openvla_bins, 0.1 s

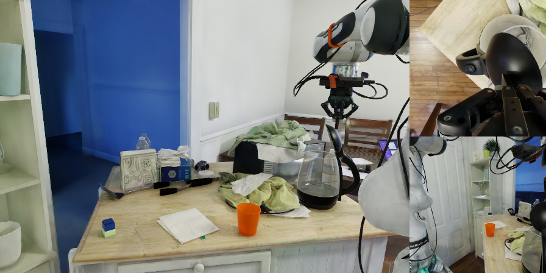R 492 -40 1042, -3 98 20, -82 -13 55, 1. Camera 493, 2 -98 -22

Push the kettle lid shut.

120 132 131 128 116 126 1
